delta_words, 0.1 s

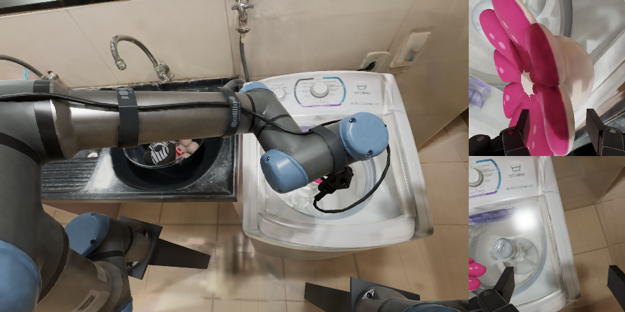R 444 303 241, 11 89 43, 97 0 -24, 87. L 98 583 293, -22 92 33, -81 2 -59, 56. Camera 716, -11 87 48, 99 12 0

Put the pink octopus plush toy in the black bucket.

L left 2 down 5 away 2 tipaway 0 open 1
